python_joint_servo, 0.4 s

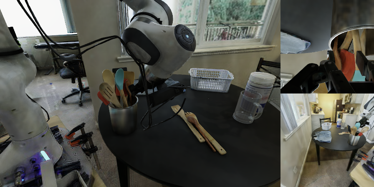R joints -27 0 -12 -136 40 105 -144, 395 -132 213, 12 69 -72, -99 12 -5, 37. Camera 37 -572 505, 57 68 -47, 75 -66 -3
arm.servo_j([-0.479, 0.000, -0.211, -2.371, 0.694, 1.838, -2.512])
arm.gripper.move(0.037)

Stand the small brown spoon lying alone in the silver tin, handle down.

arm.servo_j([-0.532, -0.016, -0.250, -2.218, 0.591, 1.649, -2.440])
arm.gripper.move(0.087)
